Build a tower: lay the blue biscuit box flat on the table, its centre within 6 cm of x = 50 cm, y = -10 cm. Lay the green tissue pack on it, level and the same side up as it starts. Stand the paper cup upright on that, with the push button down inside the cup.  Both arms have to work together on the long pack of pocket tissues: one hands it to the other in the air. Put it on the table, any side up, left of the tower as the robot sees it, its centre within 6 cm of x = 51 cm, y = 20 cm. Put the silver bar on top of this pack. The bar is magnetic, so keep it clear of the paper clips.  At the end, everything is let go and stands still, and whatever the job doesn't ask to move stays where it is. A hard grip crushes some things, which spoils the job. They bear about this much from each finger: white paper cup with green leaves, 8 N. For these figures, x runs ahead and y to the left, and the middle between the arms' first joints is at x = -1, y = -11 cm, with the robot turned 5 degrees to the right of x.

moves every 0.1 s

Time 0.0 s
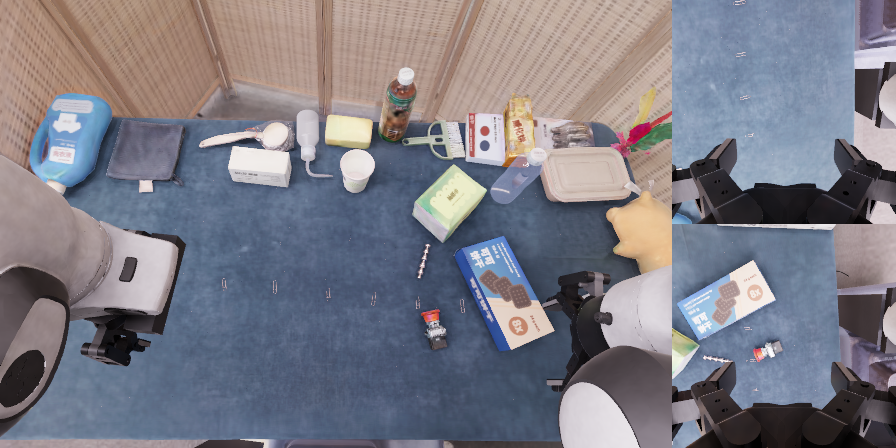C568 R569629261500600499486499401085e555542144 L442630272499600497490497401085e432543156

R508508497500506500500
R516515494500512500500
R527525490500519500500
R534532487500524500500
R528527488500519499500
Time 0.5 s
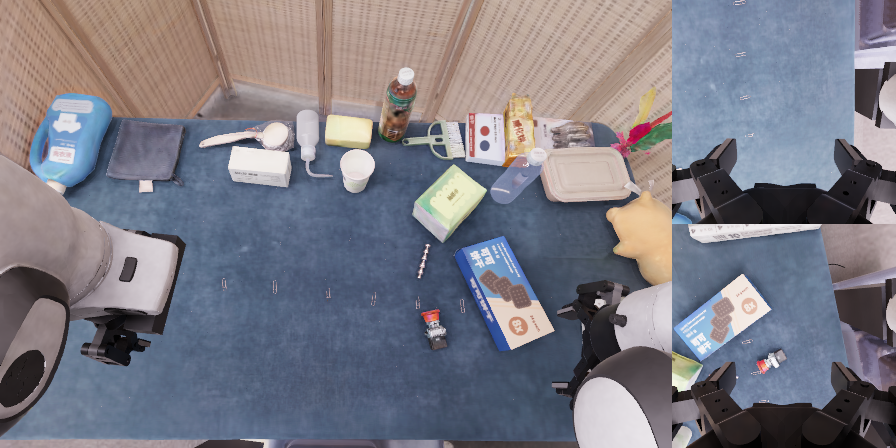C568 R575633259499600499472498404085e553542145 L442630272499600497490497401085e432543156

R529528487500520499500
R530530487500522498500
R525524490500517498500
R528527488500519498500
R531529487500521498500
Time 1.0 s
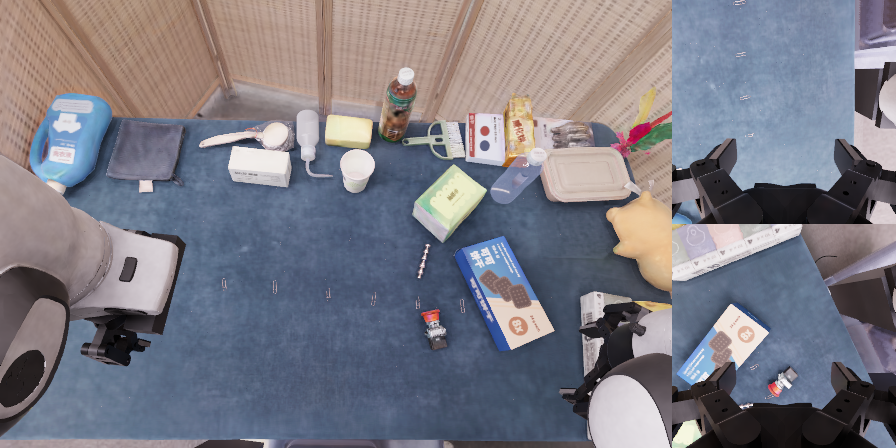C568 R584641255498600499450498413085e551542147 L442630272499600497490497401085e432543156

R526524489500517498500
R529527487500519498500
R531530487500522498500
R525525488499517498500
R528527487499519498500
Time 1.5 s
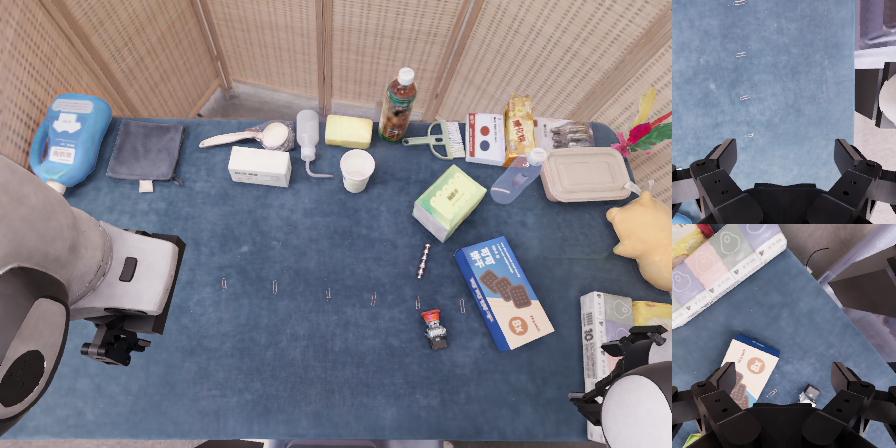C568 R594651252498600500429499429085e549540152 L442630272499600497490497401085e432543156

R530529486499521498500
R525524489499517498500
R528527486499519498500
R531530486499521498500
R525525488499517498500
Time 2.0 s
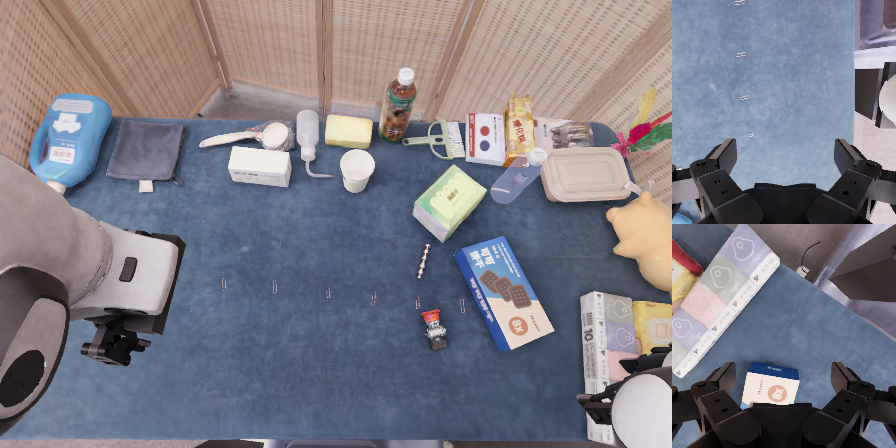C568 R604659248499600500414499448085e551537160 L442630272499600497490497401085e432543156

R527528486499519499500
R530530486499521499500
R524525488499517499500
R527528486499519499500
R530530486499521499500
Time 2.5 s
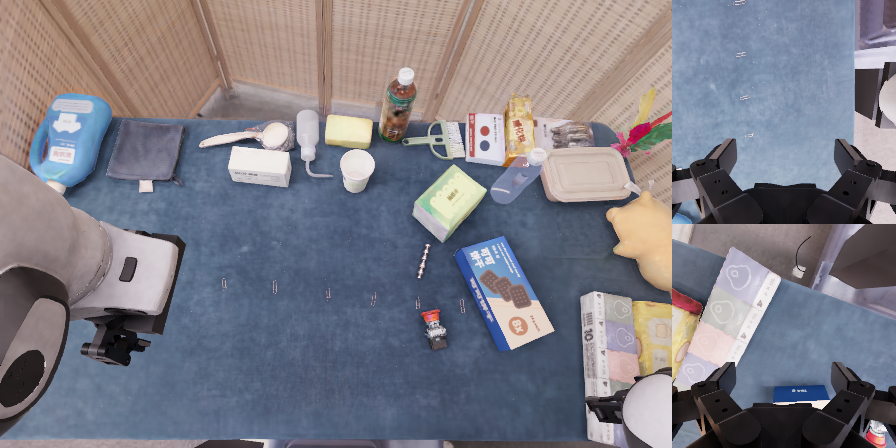C568 R613667245499600501405499470085e555535169 L442630272499600497490497401085e432543156

R524524488499517499500
R527527487498519499500
R528527488498520499500
R525523491498517499500
R525523491498516499500
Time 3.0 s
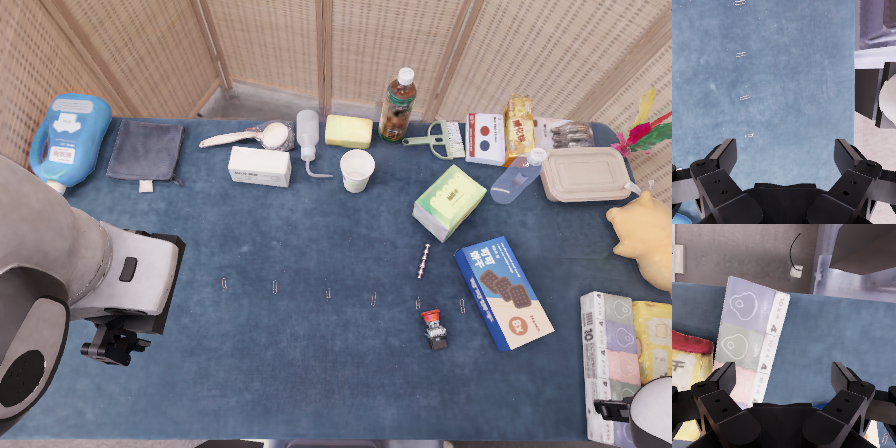C568 R621676241499600501400499493085e562535178 L442630272499600497490497401085e432543156

R524521492499515499500
R522520493499514499500
R520518493499512500500
R516515494499510500500
R514512496499508500500
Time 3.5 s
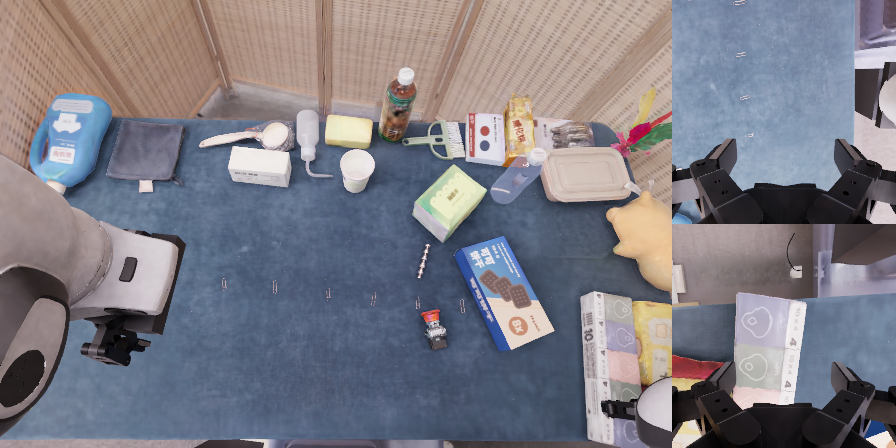C568 R627681238500600500400500507085e568535184 L442630272499600497490497401085e432543156

R511511497500508500500
R510510497500507500500
R510510497500507500500
R510510496500507500500
R509509497500507500500
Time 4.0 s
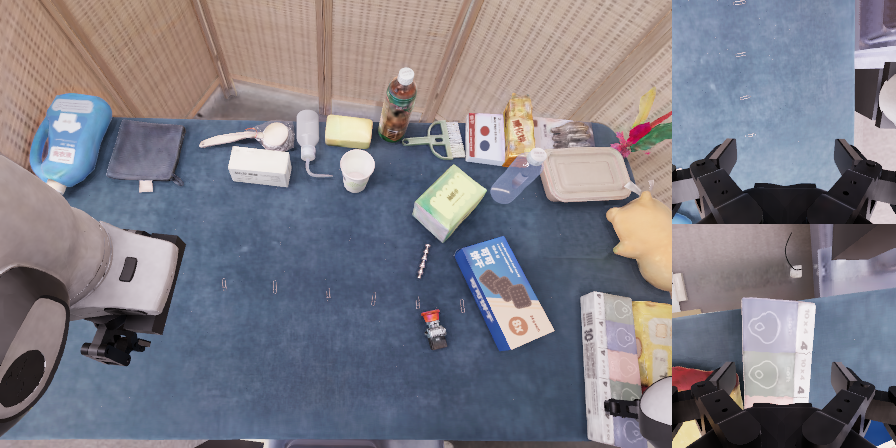C568 R630683238500600500401500513085e571536187 L442630272499600497490497401085e432543156

R507507497500505500500
R505505498500504500500
R504504499
R503503499
R503503499
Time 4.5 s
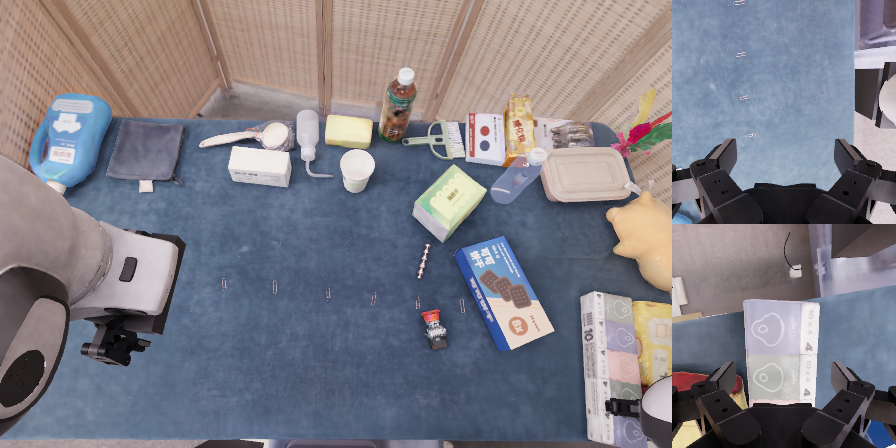C568 R631685237500600500401500517085e573536189 L442630272499600497490497401085e432543156

R502502499
R502502499
hold
hold
hold
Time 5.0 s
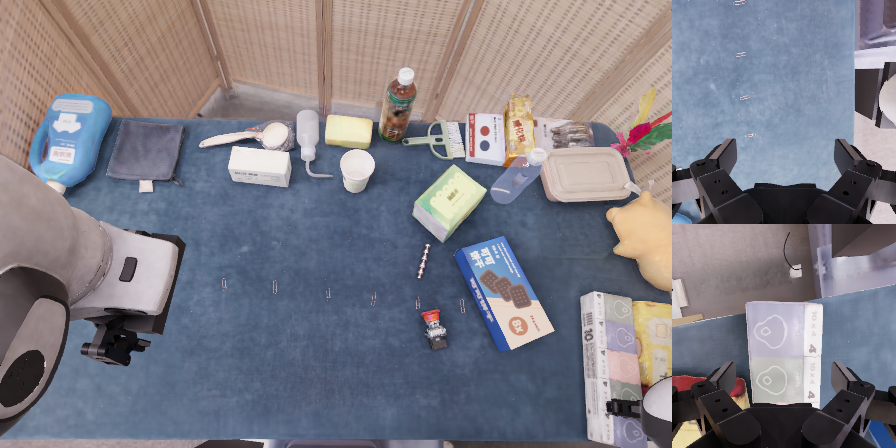C568 R632685237500600500402500518085e574537190 L442630272499600497490497401085e432543156

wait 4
R498506499
R498512496
R498519496
R498524495
R497526496
R498526497500497500500
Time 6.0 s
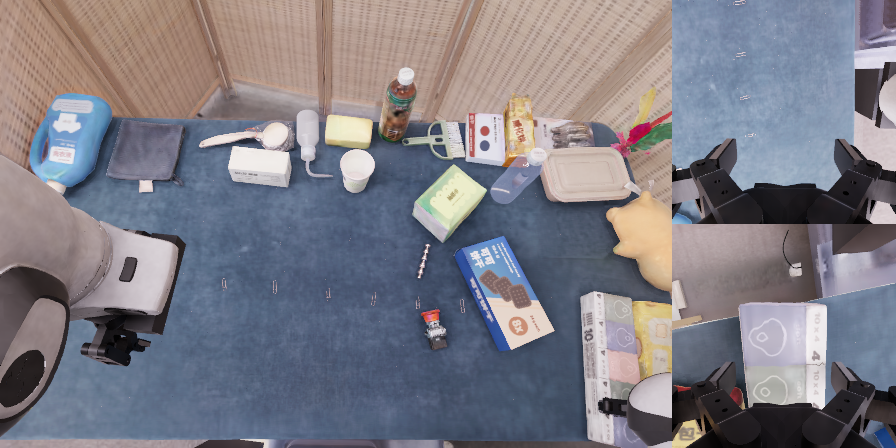C568 R632692236500600500402500520085e578538194 L442630272499600497490497401085e432543156

R498522497500497500500
R499518498499497500500
R500513498499497500500
R501509499
R502507500
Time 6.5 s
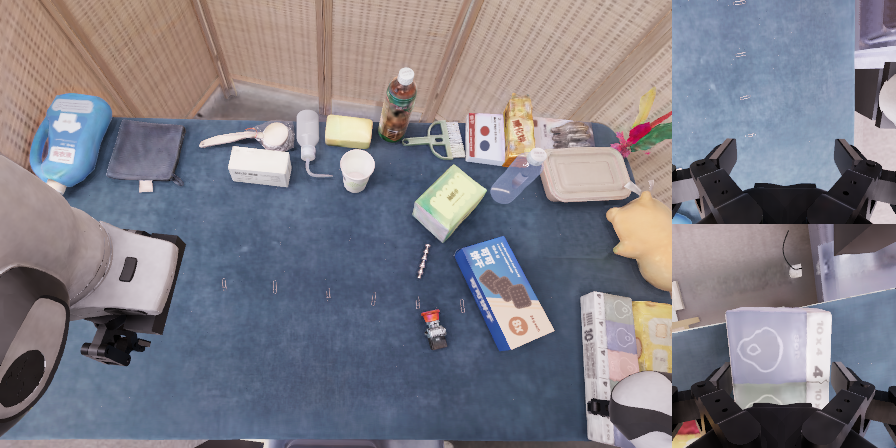C568 R631697236500600499402500519085e582541200 L442630272499600497490497401085e432543156

R502505500
R502503500500497500469
R502502499500497500469
R502501499501498500473
R501501499500498500483
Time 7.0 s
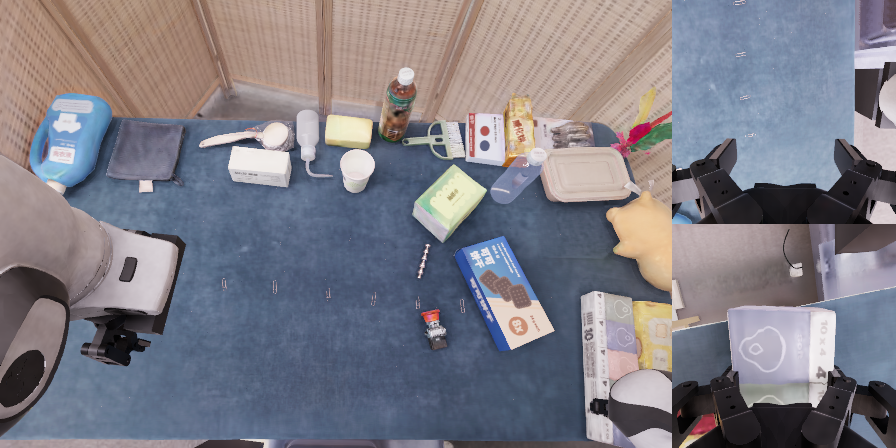C568 R631698236500600500402500519064e583541200 L442630272499600497490497401085e432543156

R501502498500498500490
R500502498500497500490
R500502498500497500490
R500502498
R500502499
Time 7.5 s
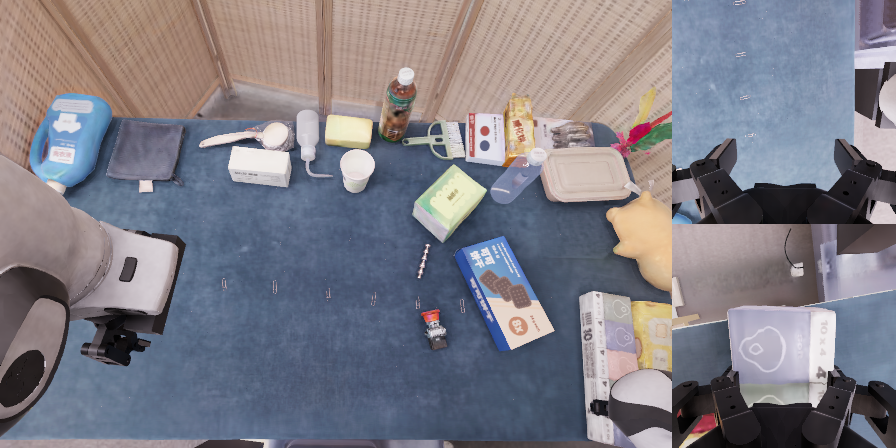C568 R631698236500600500401500517064e583541200 L442630272499600497490497401085e432543156

R500501499
hold
R498490499
R497479499
R496465499
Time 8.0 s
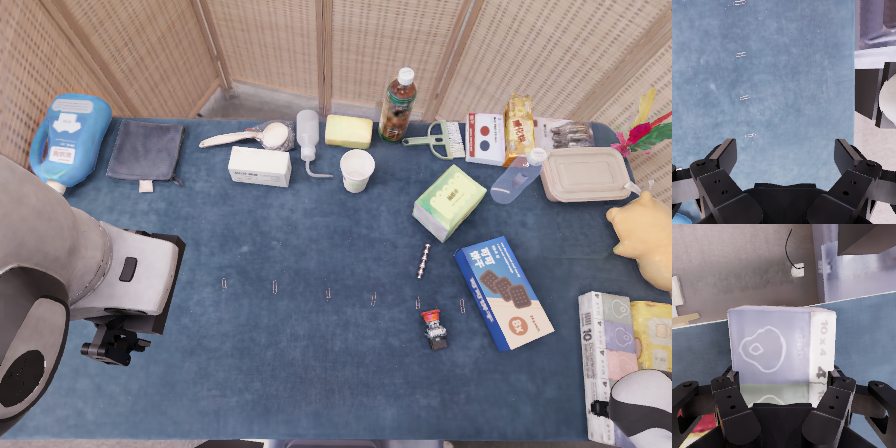C568 R632698236500600500401500516064e582541199 L442630272499600497490497401085e432543156

R494450499
R493443501
R487437505501501499490
R480437506501499499490
R475437506501498499490
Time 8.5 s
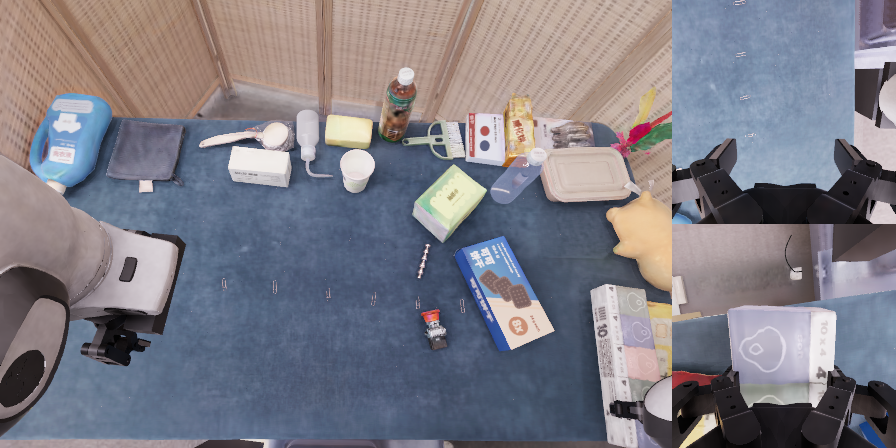C568 R631685237499600499401499514063e573536189 L442630272499600497490497401085e432543156

R477451504
R470461508501495499490
R462469512501491499490
R455473517500487499490
R451478520500485499490
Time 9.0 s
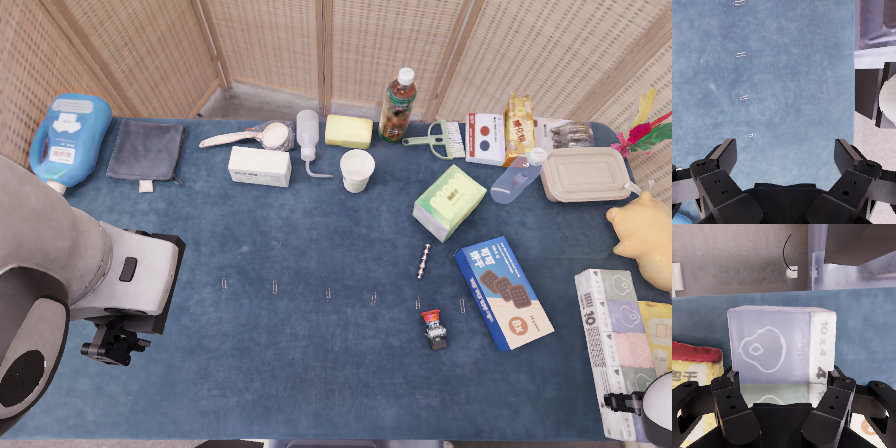C568 R622673241499600500400499504063e562535178 L442630272499600497490497401085e432543156

R450482521500484499490
R452485520501484499490
R452488520501483499490
R452489520501483500490
R453489521501483500490
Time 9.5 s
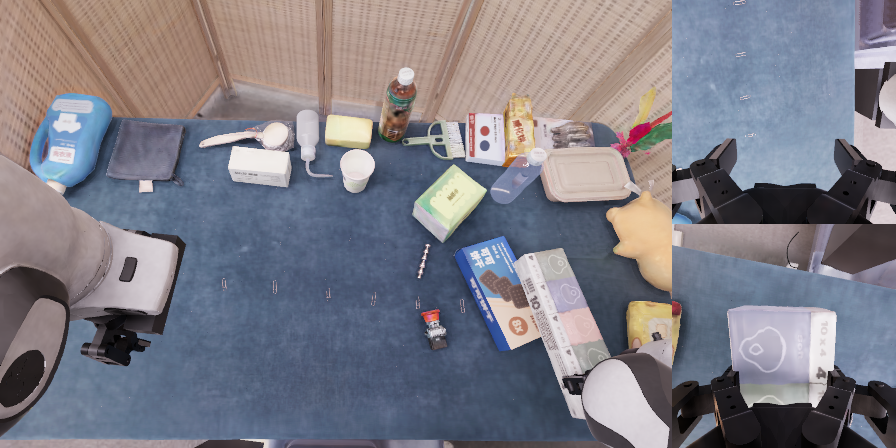C568 R606672251500600498402500482063e558535175 L442630272499600497490497401085e432543156

R453489521502483500490
R453489522502483500490
R454489521502483500490
R455489522502483500490
R455490524502483500490
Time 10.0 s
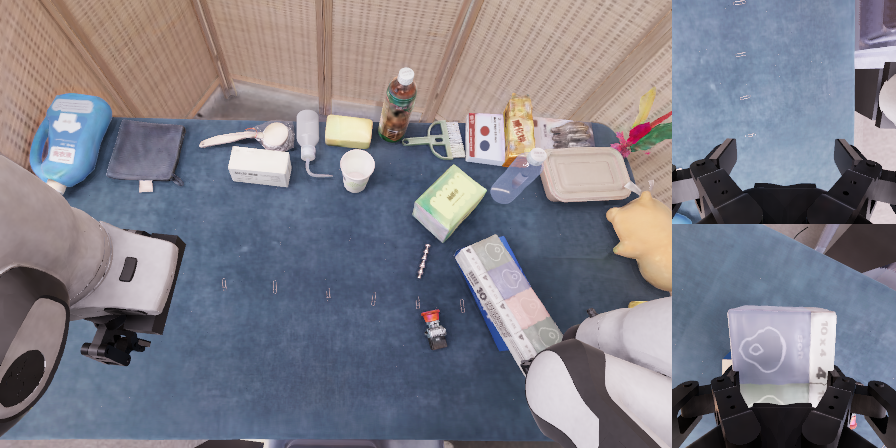C568 R590672259500600498409499459063e557535176 L442630272499600497490497401085e432543156

R457490525502484500490
R457491527501483500490
R457492529501483500490
R457493529501483501490
R457494530501483501490
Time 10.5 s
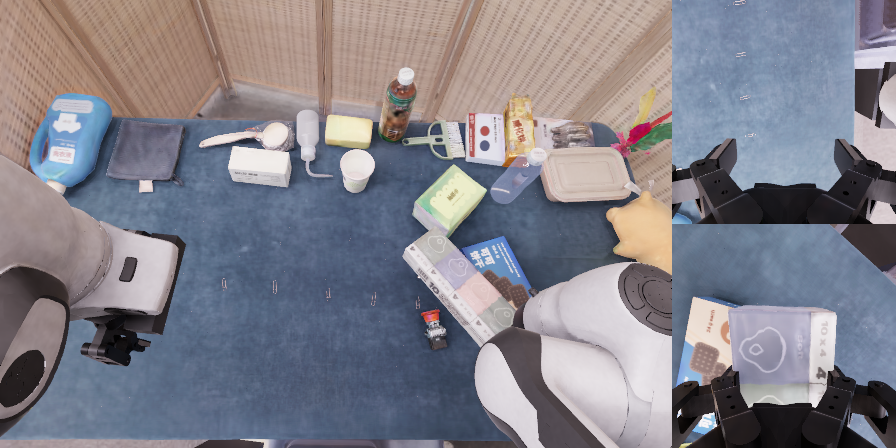C568 R574671267501600499420500439063e557535178 L442630272499600497490497401085e432543156

R457494530501483501490
R457494530501484500490
R456494530501484500490 L505504505
R456494530501483500490 L509508510500499498500
R457494530501483501490 L514512515
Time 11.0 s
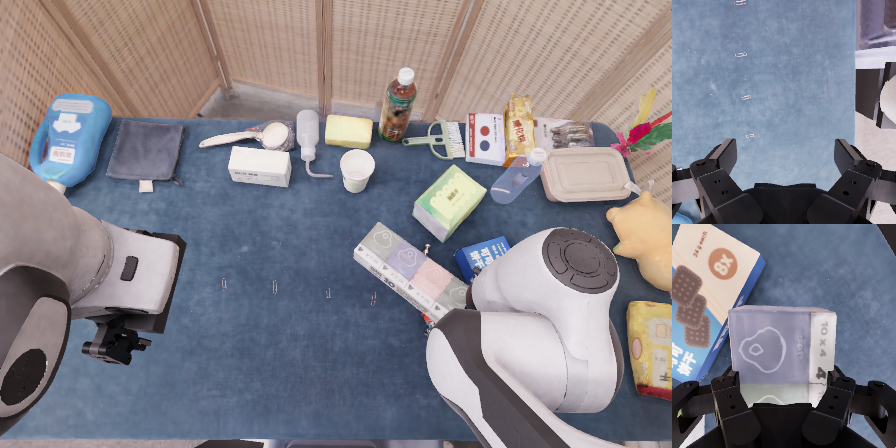C568 R556672277500600499438500422063e556535187 L443630272499600497490497401085e432542158

R458494530501483500490 L522519523500498496500
R458494530501483500490 L529524529500498495500
R458494530500483500490 L532527532500497494500
R459493529500483499490 L534528535499497494500
R460493529500483499490 L534529536499496494500
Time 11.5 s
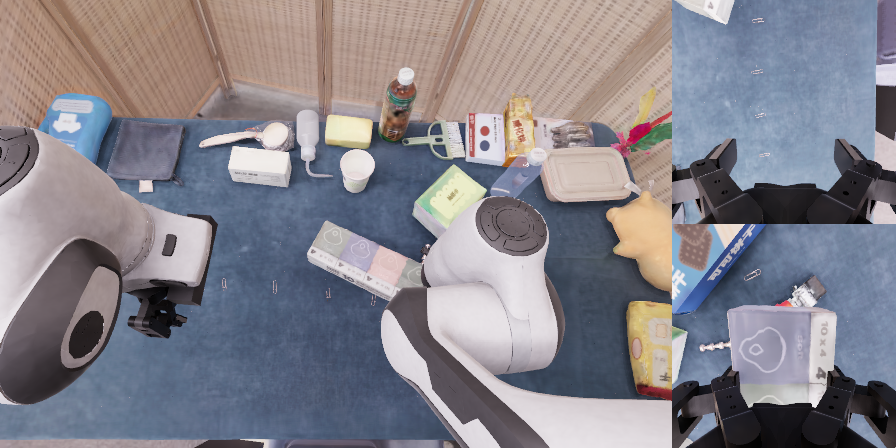C568 R542672286499600500455499411063e555536195 L450637280505600498491499400085e432539167

R462493528500483498490 L535529537499496494500
R472493521500488498490 L528523530499497495500
R473492521499488498490 L528523530499497495500
R471492522499486498490 L529524531500497494500
R467491524500485497490 L532526534500496494500
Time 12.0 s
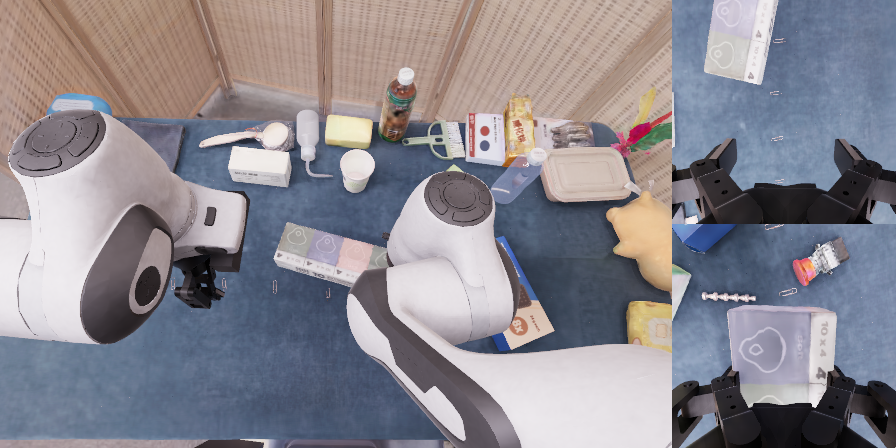C568 R529673293498600500472500404063e554539204 L459645290511599499494499400085e434535183

R473491520500488497490 L527522528500497495500
R474491518499489497490 L525522527499498496500
R478491517499490497490 L523519525499498496500
R480490517500490497490 L522518524500498496500
R483490515500491497490 L520516522500498496500
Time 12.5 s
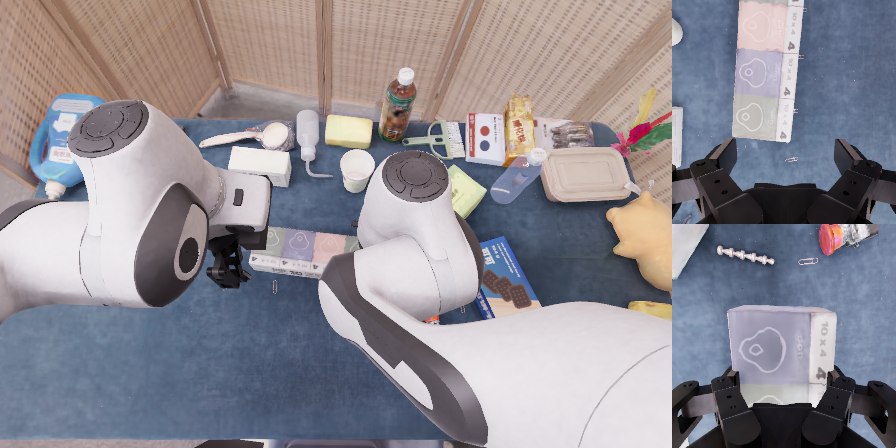C568 R518673300497600500487500401063e553541211 L467652298516599499496499400085e436535196

R486490513500493497490 L518515519500498496500
R491490509500495497490 L514511514500499497500
R493490508500496497490 L512510513
R494489507500496497490 L512508511
R494489506500496496490 L512508511501499497500
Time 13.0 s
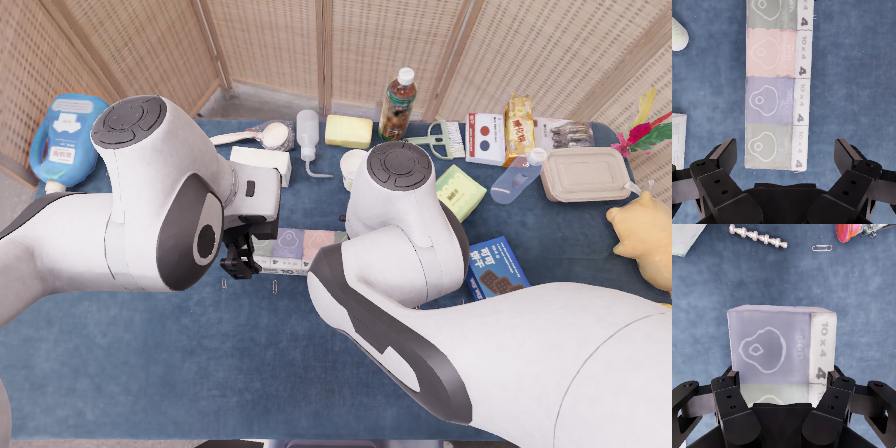C568 R514674303497600500494500400063e552543214 L470655302518598498498499400085e438535202

R494489506500496496490 L512508511501499497500
R493489506500497496490 L512509511
R494489506500497497490 L511509510
R497488505500498497490 L509507509
R499488504500499497490 L508506507
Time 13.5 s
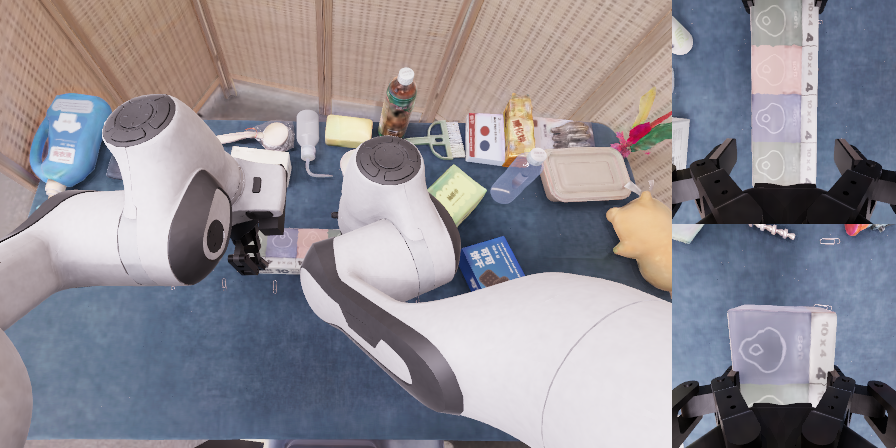C568 R511674304497600499498499400063e552544216 L473657304519598499498499400085e439536205

R501488502500499496490 L506505506
R501488502500499496490 L506504505
R501488501501499496490 L506504505
R501488501501500496490 L506504504
R501489501501500497490 L505503504
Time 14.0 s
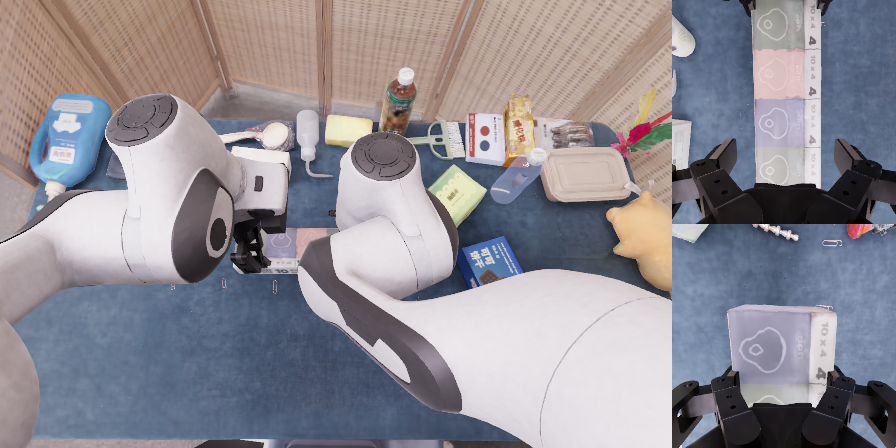C568 R511673305498600499500499400063e552544216 L474658305520598499499500400085e439536206

R502491500 L503503502
R503493499 L501501502
R504496498
R503498498
R502500498
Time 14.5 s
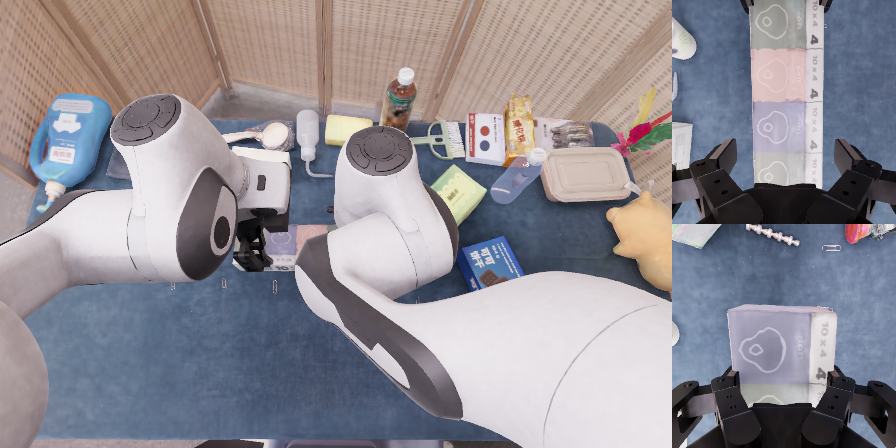C568 R511671306500600500499500400063e551543215 L474658306520598499498500400085e439536207

R501501497
R500502497
R500501497
R500501499
hold
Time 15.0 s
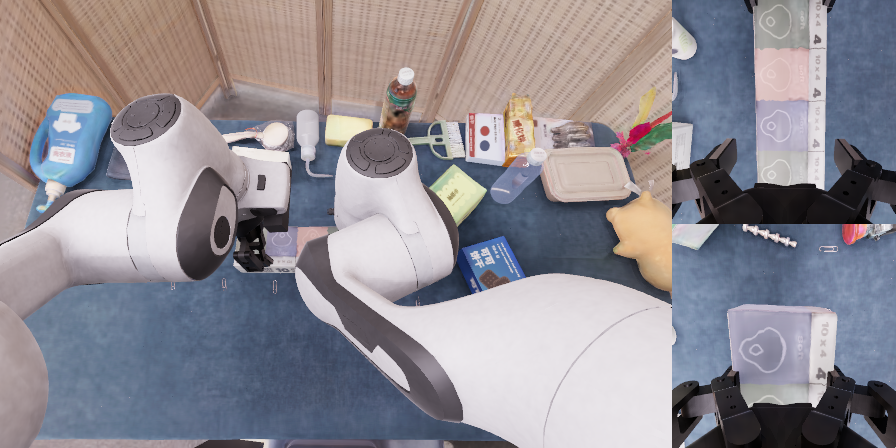C568 R512671305500600499499499400063e551543215 L474658306520598499498500400085e439536207

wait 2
L500506497
L501512495
L502518495
L503523495
L504525496
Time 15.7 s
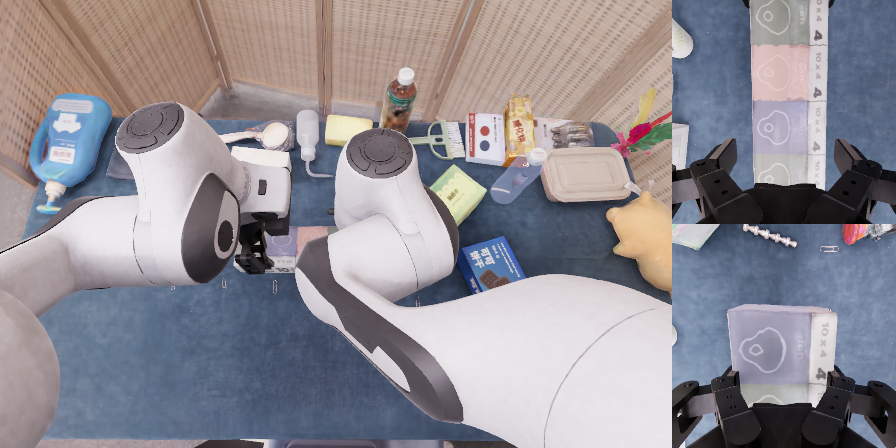C568 R511671305500600500499500400063e551543214 L475662306521598499499500400085e440537209

L505525496
L506524497
L506523497
L505521497
L504518497
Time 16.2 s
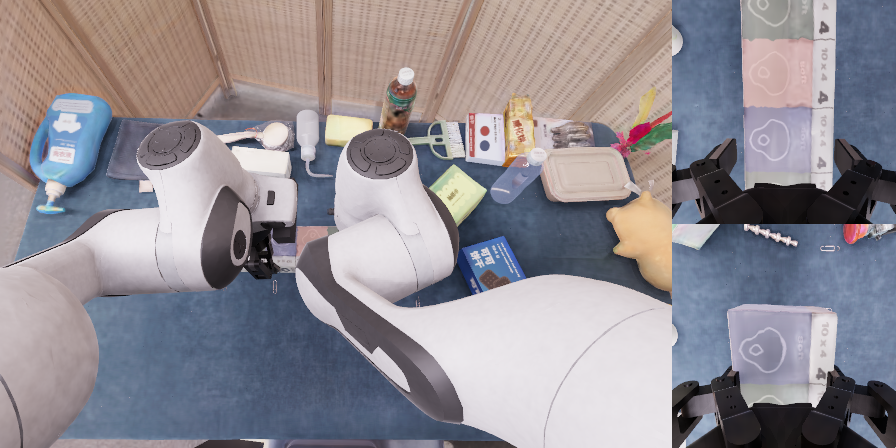C568 R511671305500600500499500400063e551543214 L476668306521598499499499400085e441538214

L503515497
L503512497
L503509497
L503508497
L503506497501500500469
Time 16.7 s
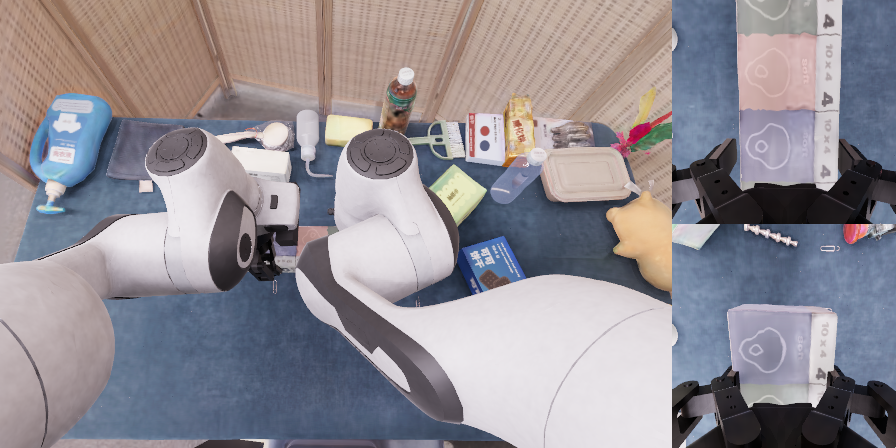C568 R511671305500600500499500400063e551543214 L477672306521598499499499400083e442539217

L502505497500500500469
L502504496500500500473
L501503497500501500482
R498500499 L500503497500500500489
R498499499 L500503497500500500491
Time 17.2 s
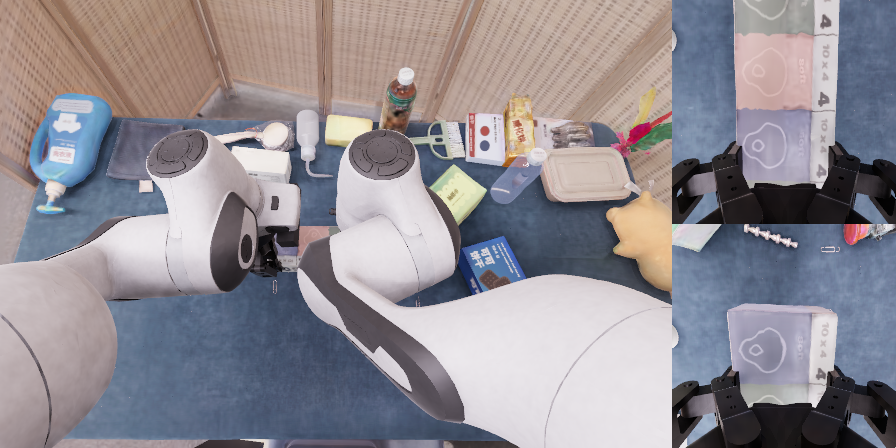C568 R512671305500600500498500400063e551543214 L477672305521598499499499400062e442539217

R498499499 L500503498500500500492
R498499500 L500503498501500500492
R498499500 L500502499
R498498500 L500502499
R498498500
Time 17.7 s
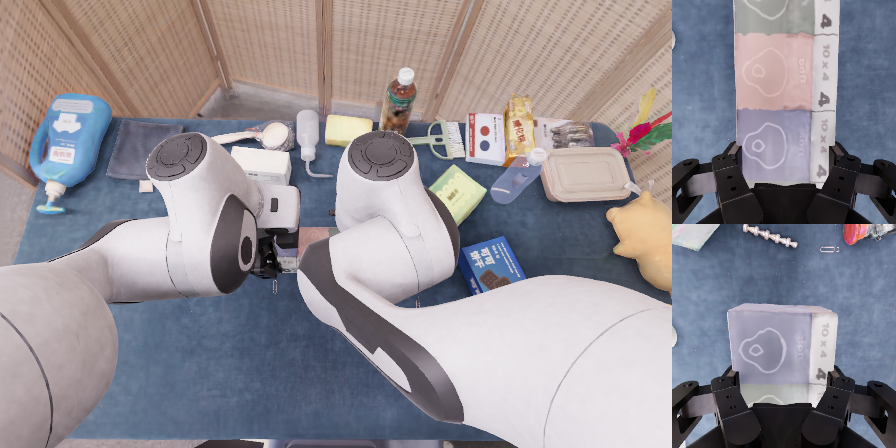C568 R512672305500600500498500400063e551543214 L477673305521598499499499400063e442539217

R498498501
R498498501500500500522
R499498501500500500522
R499498501500500500521
R501499500499500500511
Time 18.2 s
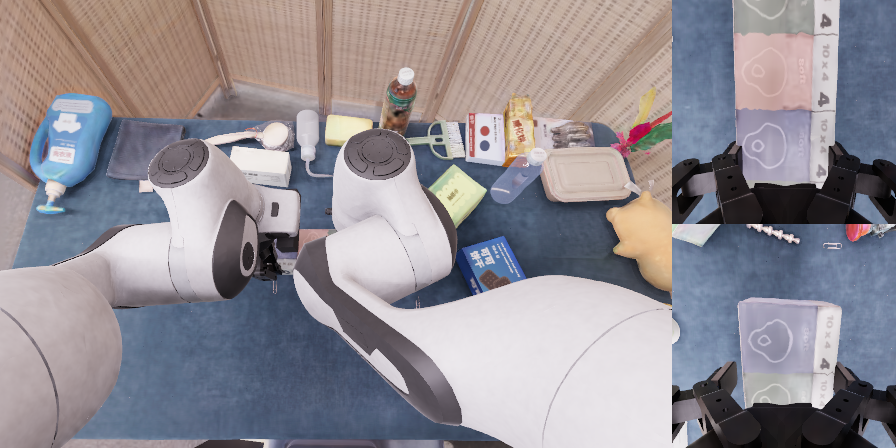C568 R510670305500600501499501400084e551543214 L477674304521598500498501400062e442539217

R504502498 L501496501
R505503498 L501495502
R504504499 L501494502
R504503499 L501494502
R503503500 L501495502
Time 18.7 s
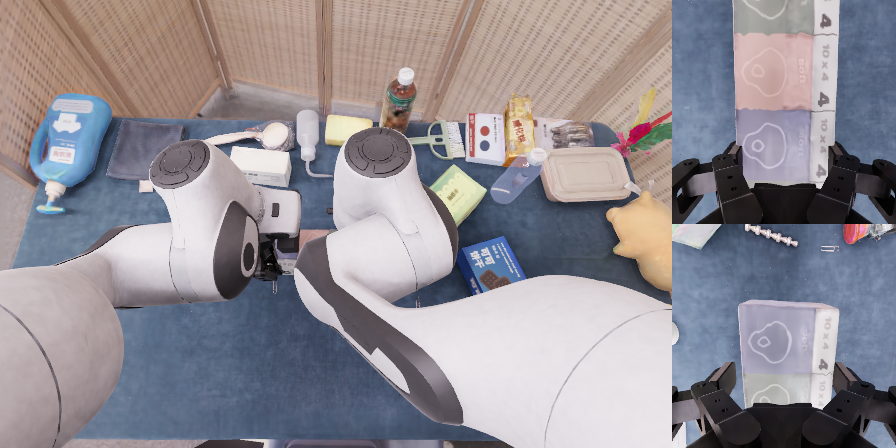C568 R511670305501600500499500400085e551543214 L477674304521598500498501400062e442539217

R501503500 L501495502
R500503500 L500496501
R499502500 L500497499
R499491500 L500498498
R499480500 L499499498
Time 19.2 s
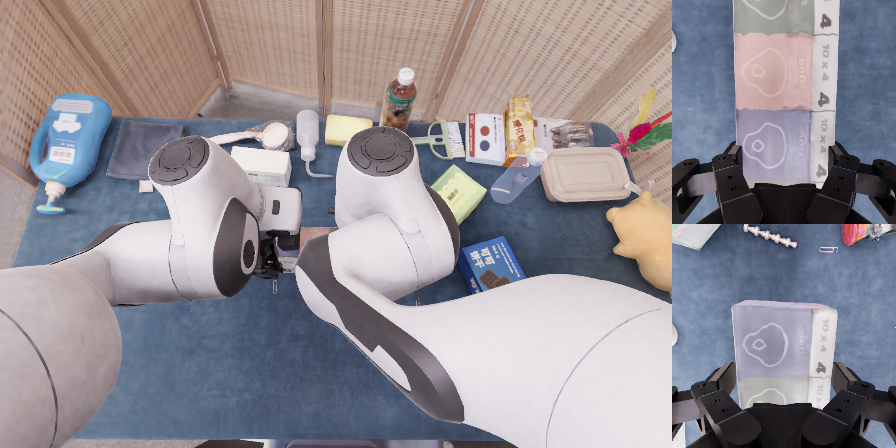C568 R512670305500600499499499400085e551543214 L477673305521598500498501400062e442539217

R500465500 L490500501
R500452500 L480501503
R501453499 L477501504
R506461499502495500500 L466502506
R511471498501490500500 L459503508
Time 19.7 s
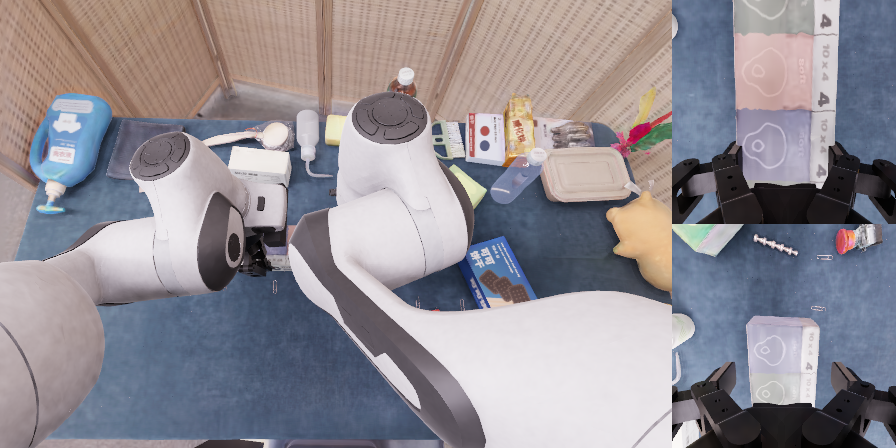C568 R512658306500600499500499400085e551540208 L472673306521598500500500400062e441539217

R515480498501487500500 L455503508
R517488498500486500500 L452504509
R518495499500485499500 L452504509
R518499498501484499500 L452505510
R514500498501488499500 L464505508
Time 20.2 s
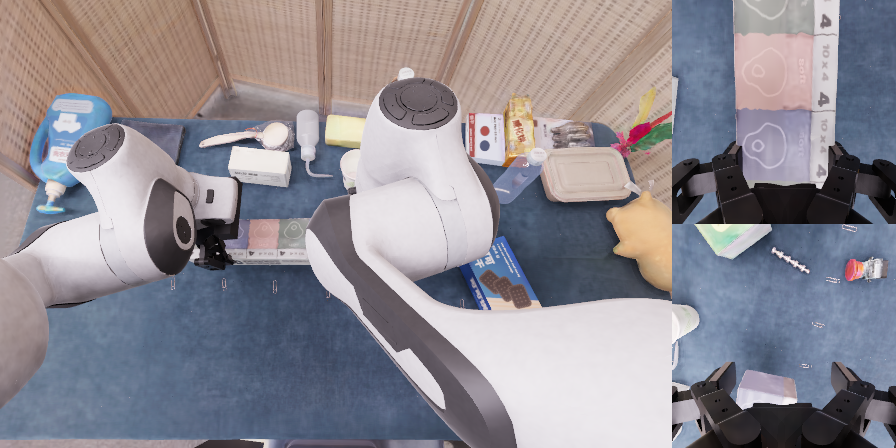C568 R517654307500600499518499402085e553539205 L454674309521598500500500400062e438539218

R514501497501488499500 L464506509
R516502497501486500500 L462508510
R518503498501485500500 L456509511
R515502498502488500500 L463510510
R515503499502488500500 L461511511
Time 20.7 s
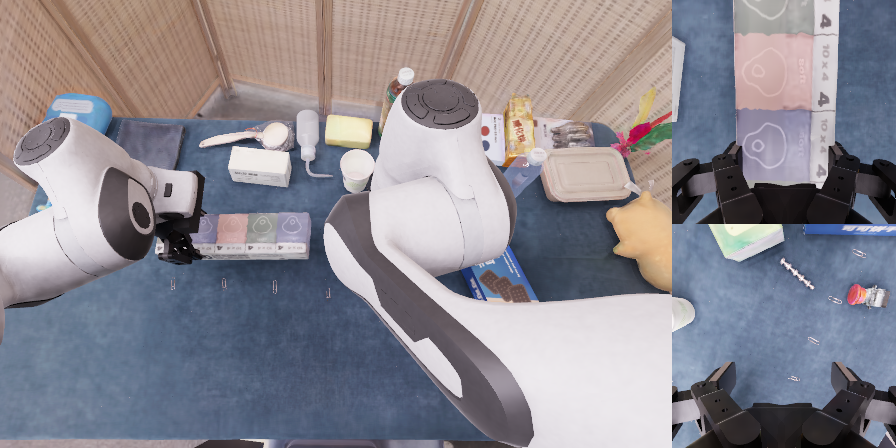C568 R523656307500600498536498407085e554539206 L439674311522598501500501400062e435539219

R515503499502487500500 L459511511
R516504500503485500500 L455511512499502501490
R513503500503488500500 L462511510
R514504501503488500460 L461515510498502501490
R515504501503487500460 L460520509498503501490
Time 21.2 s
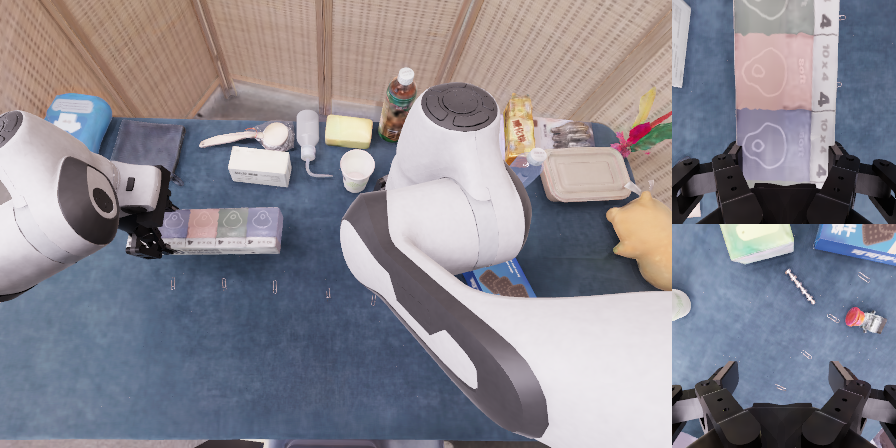C568 R528657307500600497550498413081e555539206 L426674314522598501501501400062e432541223

R517505502503485500460 L455524510499503501490
R514504501503488500460 L463522508499502501490
R516505502503486500469 L466529507
R517506502503484500479 L468535507
R517506502503484500489 L472536507
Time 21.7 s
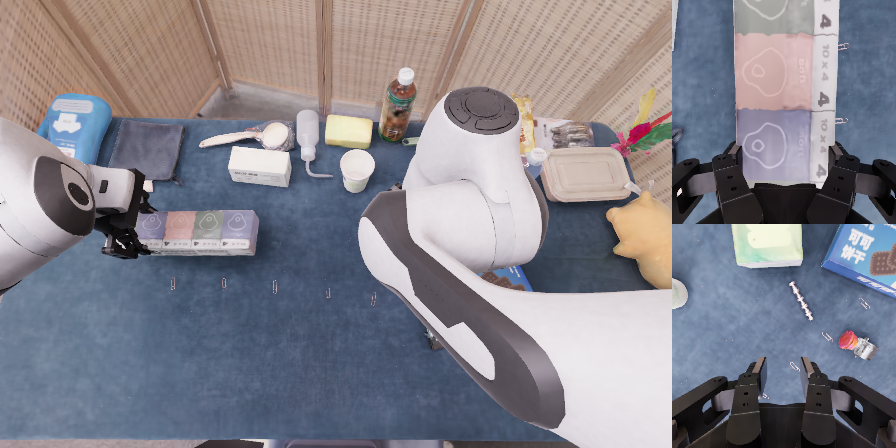C568 R534659307500600497567498426030e556539206 L413681315522598500500500400062e429544230

R520508503503482500500 L474536507
R523510504503479500500 L476535507
R526513504503476500500 L482527507
R528516505503474500500 L488520507
R528525505503474500500 L492514507
